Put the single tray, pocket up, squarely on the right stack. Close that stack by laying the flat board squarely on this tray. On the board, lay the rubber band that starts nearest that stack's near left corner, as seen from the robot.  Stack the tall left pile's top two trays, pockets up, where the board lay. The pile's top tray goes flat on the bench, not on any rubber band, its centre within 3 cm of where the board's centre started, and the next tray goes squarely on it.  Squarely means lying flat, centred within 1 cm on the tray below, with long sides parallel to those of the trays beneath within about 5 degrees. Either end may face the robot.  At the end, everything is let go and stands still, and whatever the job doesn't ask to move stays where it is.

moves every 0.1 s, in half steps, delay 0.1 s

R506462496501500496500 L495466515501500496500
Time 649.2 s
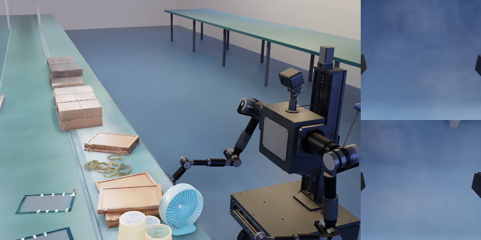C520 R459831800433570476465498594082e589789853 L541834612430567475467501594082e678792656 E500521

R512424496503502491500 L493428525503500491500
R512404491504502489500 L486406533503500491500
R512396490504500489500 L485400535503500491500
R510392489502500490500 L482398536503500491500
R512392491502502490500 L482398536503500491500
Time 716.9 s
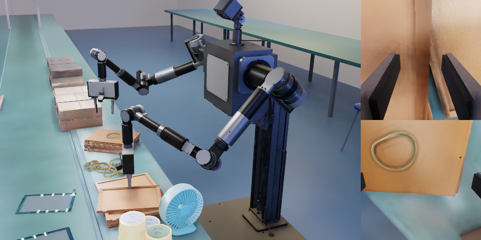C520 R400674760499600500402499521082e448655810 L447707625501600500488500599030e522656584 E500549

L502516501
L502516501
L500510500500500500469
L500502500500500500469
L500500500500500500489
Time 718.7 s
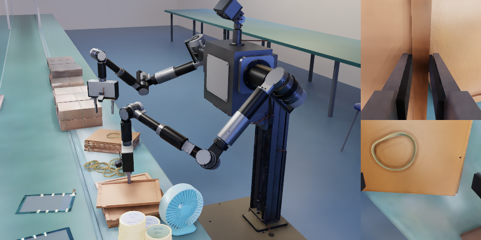C520 R400674760499600500402499521082e448655810 L444704631501600506483494598012e519654590 E500549

L447508651500472500490e443460609
L452502655497472501490e447452615
L463496629497476501490e461456601
L479494582499486502490e478470565
L493496531e492488523
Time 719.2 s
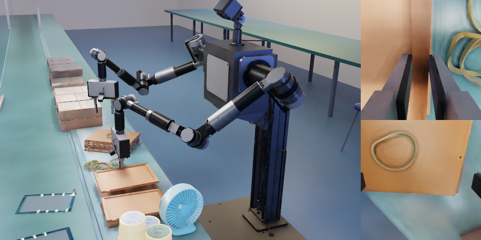C520 R400674761499600500402499521082e448655810 L433704667498600505462494592012e508645611 E500549

L501498504
hold
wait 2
L501512498
L501524498502498501490
L501528498504498499490
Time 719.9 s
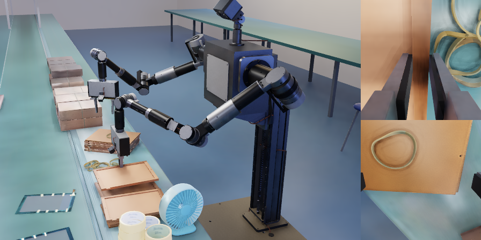C520 R401674761499600500402499521082e448655811 L432706667497600506461493592012e507645614 E500549

L501528496
L501520496
L502518494496500499490
L503522491492500497490
L505518493494500498490
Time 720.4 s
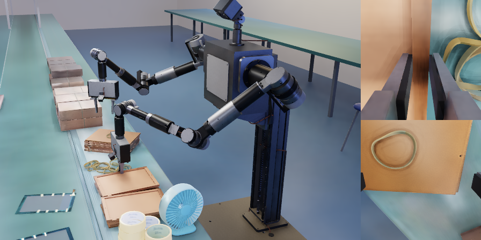C520 R401674761499600500402499521082e448655811 L433714664499600504459496591012e508647614 E500549

L503514499494500498490
L500514500493500495490
L499506502497502497514
L499500502500502500510e503506510
Le504508508
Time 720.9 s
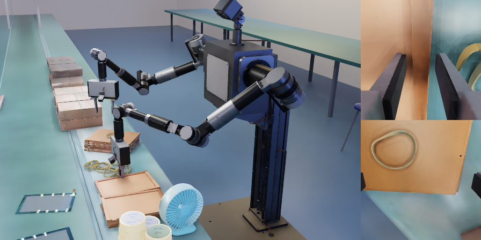C520 R401674761499600500402499521082e448655811 L433715664500600500460500591023e508646617 E500549

hold
hold
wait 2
L500468500
L500434500
L501420492499500502540
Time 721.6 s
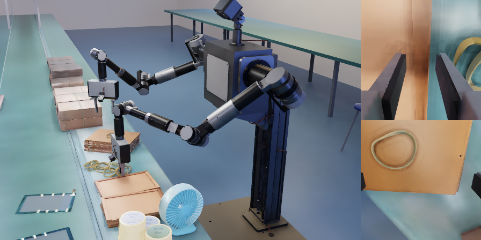C520 R401674761499600500402499521082e448655811 L434709664501600500461500592022e507645616 E500549

L504418484499498502540
L503416480500498500534
L505414481500500500520
L502422482
L502430484
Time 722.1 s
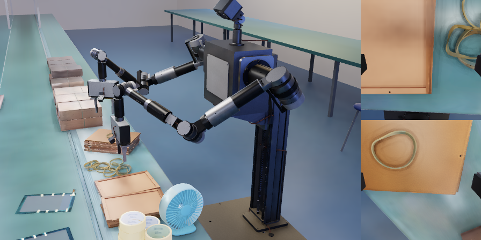C520 R401674761499600500402499521082e448655811 L435687660501600500461501592081e505639612 E500549

L501462492e492476482
L499490497e496488488
L499498496
hold
hold
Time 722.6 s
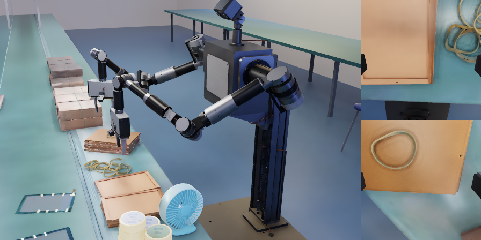C520 R401674761499600500402499521082e448655811 L435682659500600500461500592081e503635610 E500549

hold
hold
hold
hold
hold
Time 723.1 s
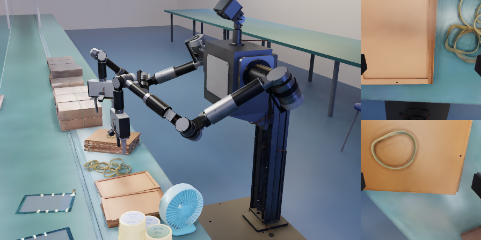C520 R401674761499600500402499521082e448655811 L435682659500600500460500592081e503635610 E500549

hold
hold
hold
hold
hold
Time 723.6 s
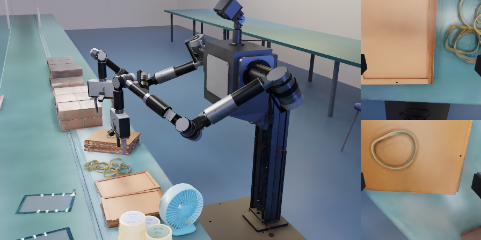C520 R401674761499600500402499521082e448655811 L435682659500600500460500592081e503635610 E500549

done
